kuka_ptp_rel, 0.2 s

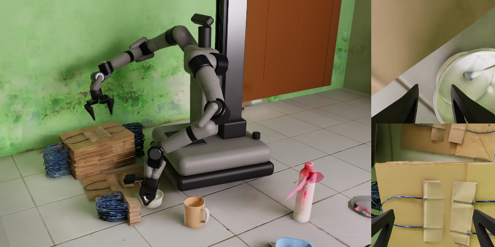R joints -52 55 -54 -101 -7 18 -83, 487 -198 288, -18 14 -97, 96 24 -14, 89. L joints -12 57 -39 -98 43 48 -12, 391 264 46, 11 -24 -96, -48 -86 16, 37. Torso joints 11. Base. Camera 741 1683 921, -32 -88 -34, -94 34 0

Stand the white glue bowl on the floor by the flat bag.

R: PTP_REL {A1 -0.71, A2 -0.06, A3 0.00, A4 0.18, A5 0.26, A6 0.00, A7 0.00}
R: GRIP(90.0)
L: PTP_REL {A1 0.01, A2 -0.23, A3 0.00, A4 0.31, A5 -0.24, A6 -0.10, A7 -0.09}
L: GRIP(37.6)
